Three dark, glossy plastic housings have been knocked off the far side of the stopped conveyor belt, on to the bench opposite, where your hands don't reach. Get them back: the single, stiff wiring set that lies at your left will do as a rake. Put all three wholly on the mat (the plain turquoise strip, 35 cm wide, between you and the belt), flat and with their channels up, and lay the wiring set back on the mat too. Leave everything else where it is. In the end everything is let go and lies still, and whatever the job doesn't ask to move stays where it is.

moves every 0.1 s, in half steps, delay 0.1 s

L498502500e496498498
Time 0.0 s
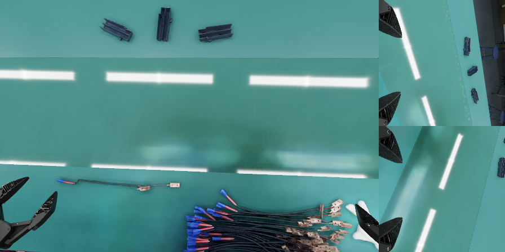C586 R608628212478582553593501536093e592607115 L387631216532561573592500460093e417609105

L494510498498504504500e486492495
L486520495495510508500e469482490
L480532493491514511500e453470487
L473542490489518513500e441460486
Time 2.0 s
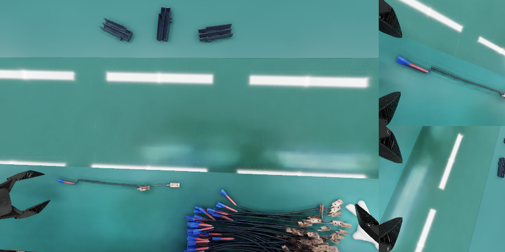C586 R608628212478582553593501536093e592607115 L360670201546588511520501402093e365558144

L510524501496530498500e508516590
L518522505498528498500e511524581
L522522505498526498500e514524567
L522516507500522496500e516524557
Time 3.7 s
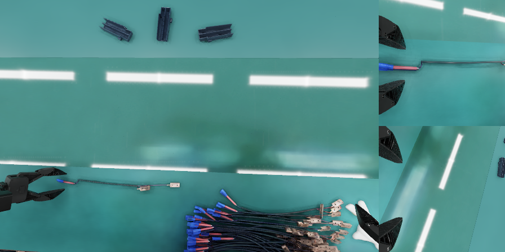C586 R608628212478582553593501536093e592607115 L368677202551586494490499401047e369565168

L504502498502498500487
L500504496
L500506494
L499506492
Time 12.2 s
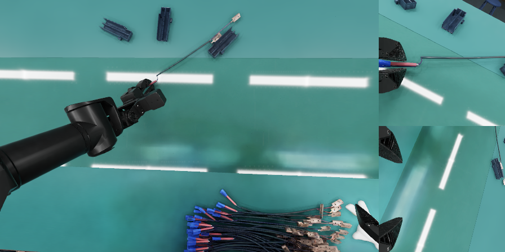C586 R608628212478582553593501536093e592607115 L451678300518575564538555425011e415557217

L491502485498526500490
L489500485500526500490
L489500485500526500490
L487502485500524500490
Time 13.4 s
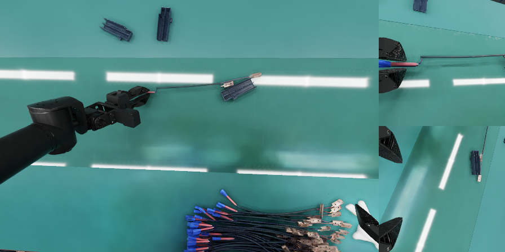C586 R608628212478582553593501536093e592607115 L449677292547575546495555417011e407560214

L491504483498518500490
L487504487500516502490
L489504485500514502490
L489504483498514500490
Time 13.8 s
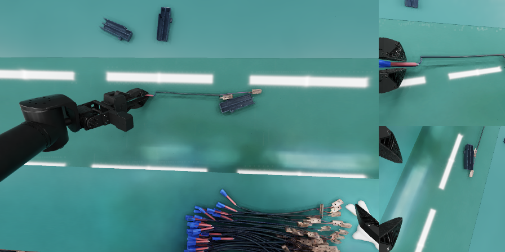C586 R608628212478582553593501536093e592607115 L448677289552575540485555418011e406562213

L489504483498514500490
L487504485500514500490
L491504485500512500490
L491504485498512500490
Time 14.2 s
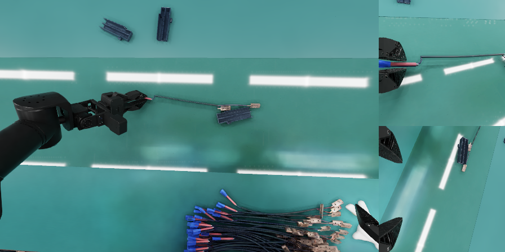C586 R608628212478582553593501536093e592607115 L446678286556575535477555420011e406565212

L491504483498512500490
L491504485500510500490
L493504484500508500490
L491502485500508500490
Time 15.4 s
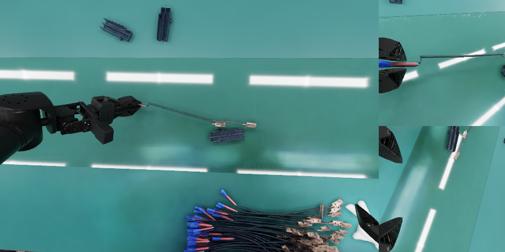C586 R608628212478582553593501536093e592607115 L443667280559575530469555422010e401557211

L497504492
L496502496
L496502498
hold
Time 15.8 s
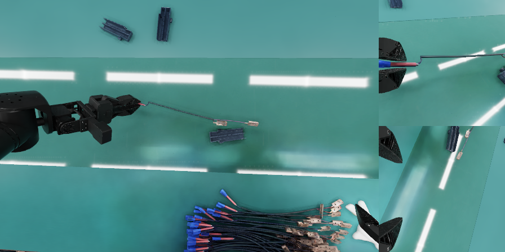C586 R608628212478582553593501536093e592607115 L443667279559576529469554422010e401554211

hold
hold
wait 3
L501496510502494498490e498498498
L499486540508480494490e494496496
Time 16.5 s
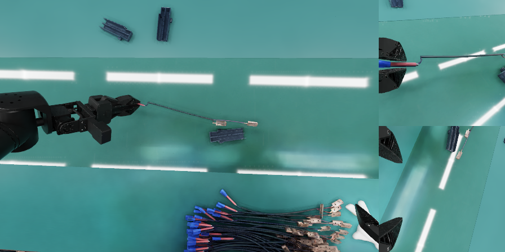C586 R608628212478582553593501536093e592607115 L443667281558575532473555421010e400554211

L493472579513460487490e492494495
L476464602515442485490e488490493
L452464603513430485490e485488491
L429472587509424485490e483486489
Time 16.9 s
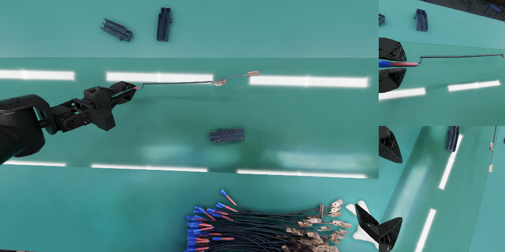C586 R608628212478582553593501536093e592607115 L436662299547566558508563422010e398552209

L409486558503422490490e481486487
L399506520496424494490e481486487
L407520482488430497490e481486487
L423528453482440499490e483488487
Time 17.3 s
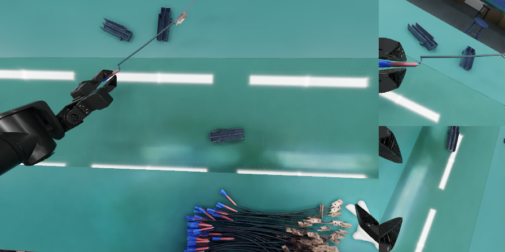C586 R608628212478582553593501536093e592607115 L415663304512567574550560438010e394550207

L444528439480452501490e485488489
L466520444484466501490e490492493
L486510463490482501490e494494494
L497502486496494500490e498496498
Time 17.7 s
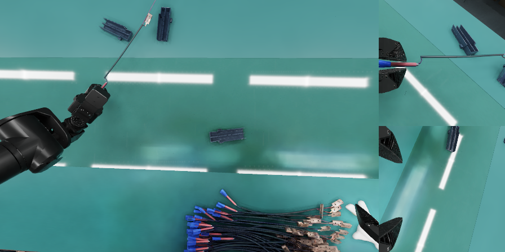C586 R608628212478582553593501536093e592607115 L406668293492575566565554446010e392549205

hold
L500496502
L500496502
L500496502
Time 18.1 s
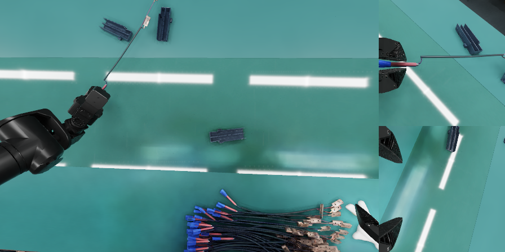C586 R608628212478582553593501536093e592607115 L406668293492575566565553447010e392549205

hold
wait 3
L498512504
L499522510
L501530512
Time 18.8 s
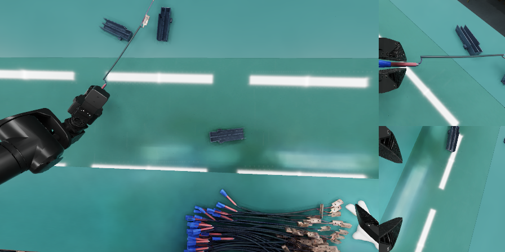C586 R608628212478582553593501536093e592607115 L405670294492575566565554447010e393550206

L503530512
L502518506
L504520502
L504526502
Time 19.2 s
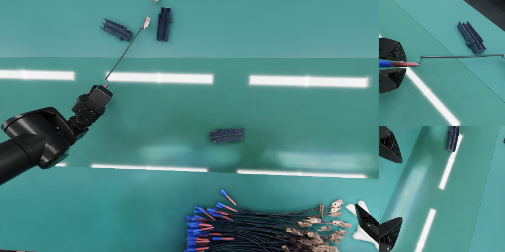C586 R608628212478582553593501536093e592607115 L405674296491575566565554447010e395554207

L506530498
L507520490500516500490
L511512485502530498490
L500508476500532500490
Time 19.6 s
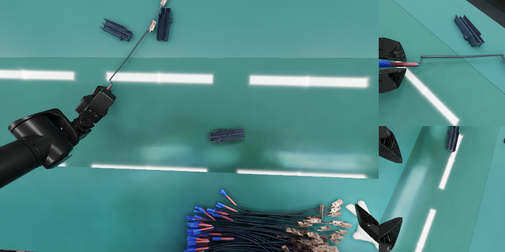C586 R608628212478582553593501536093e592607115 L407678294501574567557554439010e394556206

L498506474498532500490
L503502478498530500490
L497502480500528500490
L497500480500530500490
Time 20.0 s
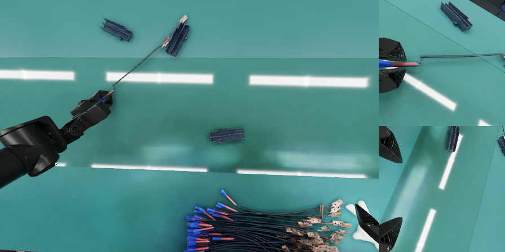C586 R608628212478582553593501536093e592607115 L408678290515574565544554428010e391556204

L495502478500528500490
L494504476498526500490
L494504476498526500491
L495504478500526502491
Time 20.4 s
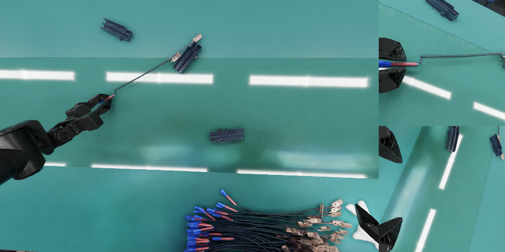C586 R608628212478582553593501536093e592607115 L409677286528574561529554421010e388557202

L492504476500524502491
L494506476498522500491
L492506476498522500491
L492504476500522500491
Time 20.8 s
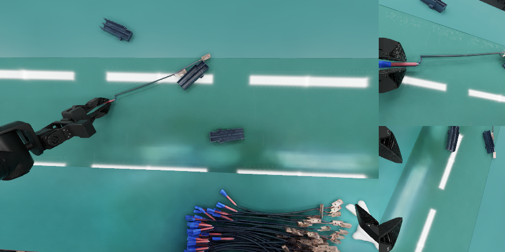C586 R608628212478582553593501536093e592607115 L408678282538574555515554417010e387559200

L490504477500522502491
L490506477498520502491
L490504477498518500491
L492504476498518500491
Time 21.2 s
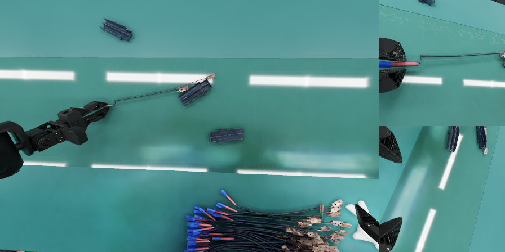C586 R608628212478582553593501536093e592607115 L407678278545574549502554416010e387562199

L493504478500518500491
L495462488500504502491
L498422494498492502491
L504428506502492498491
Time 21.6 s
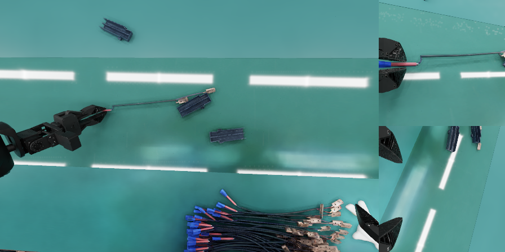C586 R608628212478582553593501536093e592607115 L406669276546575548499554416010e385559198

L504470502
L502502494
hold
hold
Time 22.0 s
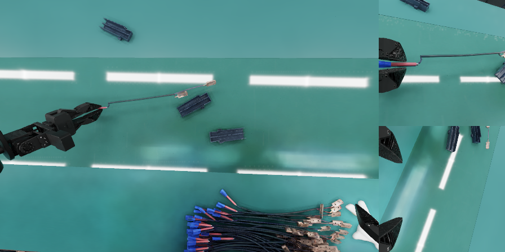C586 R608628212478582553593501536093e592607115 L406667276546574549501554416010e383553197

hold
L497498510502496500491e502502502
L491492541506488500491e504502506
L483482581512476499491e511504511
L473470614518464501491e517504517
L464464629520454499491e521504523
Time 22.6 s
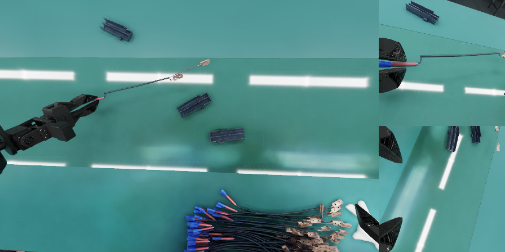C586 R608628212478582553593501536093e592607115 L400663293534569564518562424010e385554199

L456462627518446497491e526506524
L447468614516440497491e528508526
L444476592512438495491e530510526
L450492563503438492491e532512526
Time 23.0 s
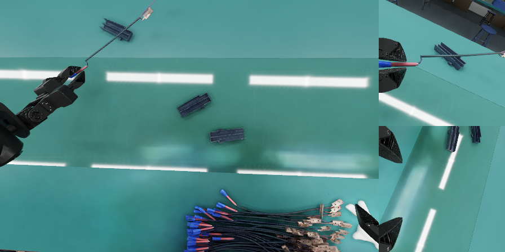C586 R608628212478582553593501536093e592607115 L388657313506562578546568443010e390555203

L456508535497440490491e534512526
L474522508493444488491e534512524
L489536485487450489491e531512520
L506542472485460489491e527512516
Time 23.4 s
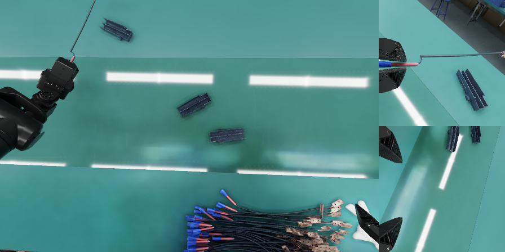C586 R608628212478582553593501536093e592607115 L380662315478567571571561465010e396557207

L516538467485468489491e523510515
L518530471487476491491e517508511
L515518483492488495491e510506505
L510506495e506502504
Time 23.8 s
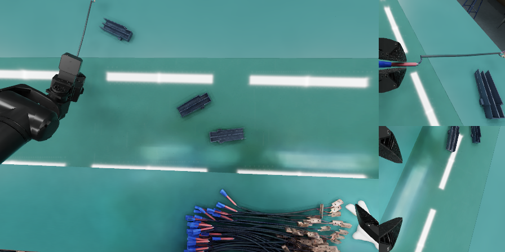C586 R608628212478582553593501536093e592607115 L382668309471574561580554473010e399558210

hold
hold
hold
hold
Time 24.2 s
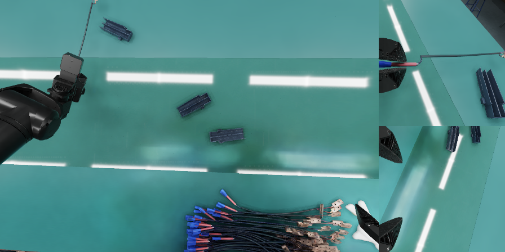C586 R608628212478582553593501536093e592607115 L382668309471574560580553473010e400558210

hold
hold
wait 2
L500512498
L500524496
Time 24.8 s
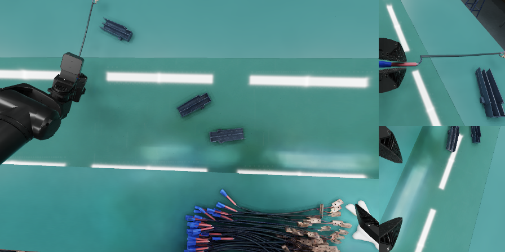C586 R608628212478582553593501536093e592607115 L383668309471574561580553473010e400559210

L499536490498502502491
L499532492
L500530494
L500532496
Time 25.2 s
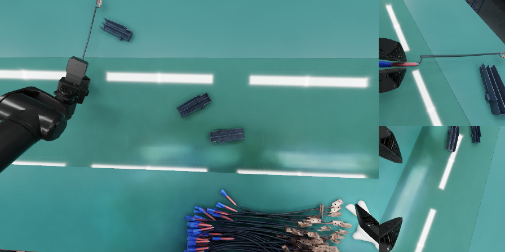C586 R608628212478582553593501536093e592607115 L382674308471574561579554472009e402563210

L502532496
L503520486500508498491
L502510476500516498491
L494508466500516500491
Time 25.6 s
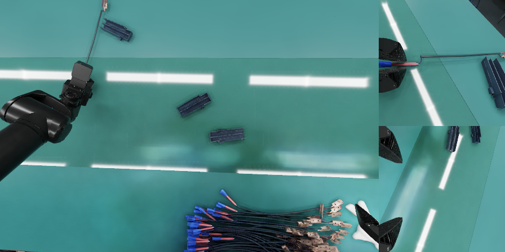C586 R608628212478582553593501536093e592607115 L383678306476574563578554467009e400564209

L496506466500518500491
L500504466498520500491
L496502468498516500491
L496502468500518500491
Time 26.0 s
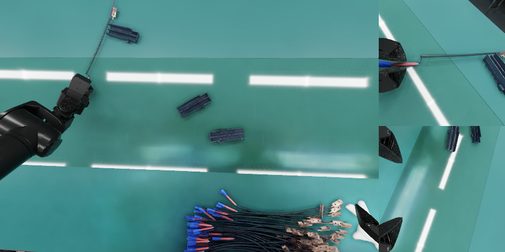C586 R608628212478582553593501536093e592607115 L384678301483574565573554458009e394562205

L498502466500520500491
L494504466498518500491
L494502468498518500491
L494500468500520500491
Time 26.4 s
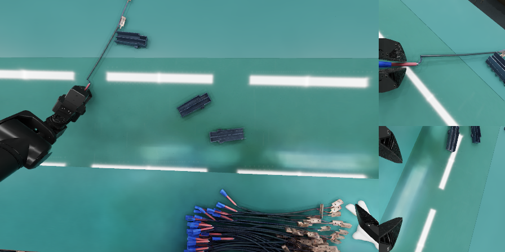C586 R608628212478582553593501536093e592607115 L384678296493574567566554447009e389560201

L492502468500518500491
L492504468498518500491
L494502468498520500491
L492502470500518500492
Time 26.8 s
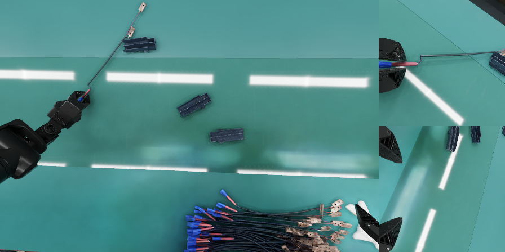C586 R608628212478582553593501536093e592607115 L384678290503574567557554438009e385559198

L490502469500518500492
L488502467500522500492
L486502469500520500492
L484504469498518502492
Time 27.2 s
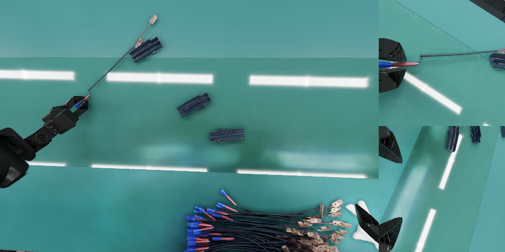C586 R608628212478582553593501536093e592607115 L383677285514574566548554431009e382559194

L488506467498520502492
L486504469500520500492
L484506469500520500492
L482506467498522502492
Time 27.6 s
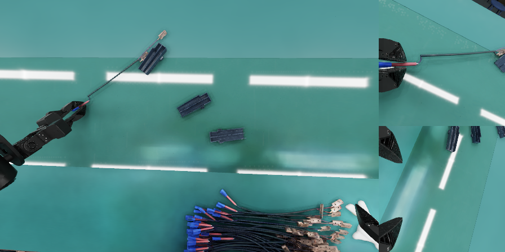C586 R608628212478582553593501536093e592607115 L382677279524573564536554424009e380561192

L484506469498520502492
L482504469498520502492
L482506467498524500492
L482506469500522500492
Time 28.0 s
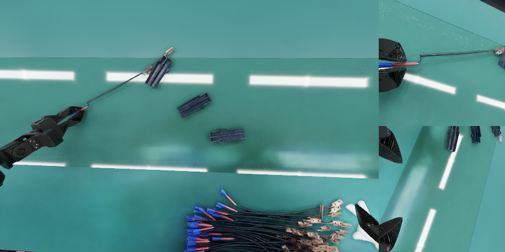C586 R608628212478582553593501536093e592607115 L380677274534574558523553419008e379562189

L485466481500506502493
L494422492498492502493
L494400468490498497493
L497410428479512489493
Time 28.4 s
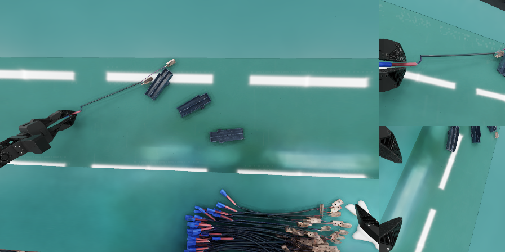C586 R608628212478582553593501536093e592607115 L379666269536577553520550416007e374556183

L484424409473514490493
L484424411473514490493
L489422415475516490493
L489422415475518490493
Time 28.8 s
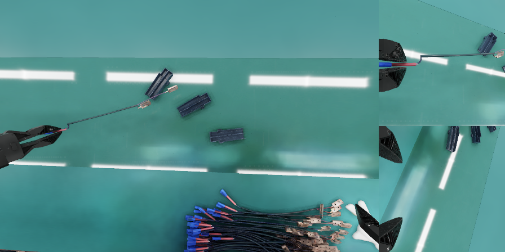C586 R608628212478582553593501536093e592607115 L376652248547583531511529405007e368545172

L486424413473516490493
L482428411471516492493
L487460447484510497493
L491490483
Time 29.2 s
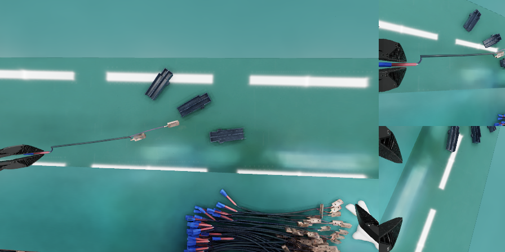C586 R608628212478582553593501536093e592607115 L374638233554583511502512401007e368539167

hold
hold
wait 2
L500508494e498506498
L496526476502504498493e493528486
